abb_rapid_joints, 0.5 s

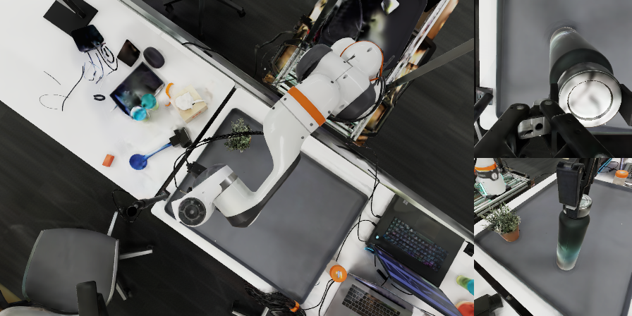R joints -23 27 10 -80 -4 109 -20, 678 -181 260, 0 0 -100, -13 99 0, 58. Camera 538 -149 1169, -5 -3 -100, -57 82 0
MoveAbsJ [-22.9,27.3,10.1,-80.3,-4.3,109.0,-20.3], vmax, fine, tool0;
g_MoveTo 57.6;

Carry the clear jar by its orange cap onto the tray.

MoveAbsJ [-22.8,27.0,10.0,-80.2,-4.2,108.7,-20.2], vmax, fine, tool0;
g_MoveTo 88.2;
